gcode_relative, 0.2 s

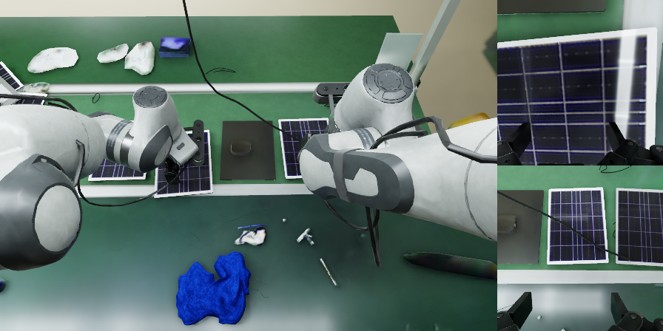R 608 -209 219, 37 -1 -93, 0 -100 1, 88. L 703 193 18, 14 1 -99, -99 -3 -14, 88. Camera 115 -12 877, 57 -1 -82, -1 -100 0

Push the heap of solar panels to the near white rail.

T2 G91 G1 X5.8 Y0.2 Z0.0 A0.0 B0.1 C-0.7 S87.6
